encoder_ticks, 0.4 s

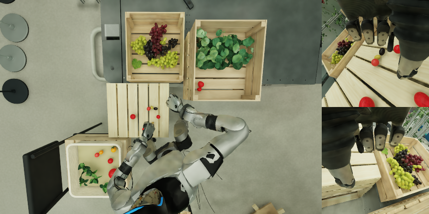R joints -11 -76 58 -25 -58 22 5, 172 -210 275, -15 -7 -99, 85 50 -16, 57, tips -15 57 143, -14 134 146, -20 81 88, -31 82 80, -48 89 77. L joints -19 39 -68 -7 108 -4 -12, 133 22 207, 17 17 -97, 25 -96 -12, 47, tips 4 63 144, 3 126 144, 11 84 89, 24 88 82, 39 94 78. Camera 252 -172 987, -8 6 -99, -56 -83 0
1924,1187,2703,1762,1386,2303,2108,57,-15,57,143,-14,134,146,-20,81,88,-31,82,80,-48,89,77,1831,2490,1273,1966,3272,1999,1911,47,4,63,144,3,126,144,11,84,89,24,88,82,39,94,78

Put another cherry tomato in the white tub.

1924,1187,2703,1762,1386,2303,2108,60,-16,57,143,-14,134,146,-20,81,88,-31,82,80,-48,89,77,1749,2356,1190,2093,3248,1972,1927,51,4,63,143,3,125,144,11,84,89,24,88,82,39,94,78
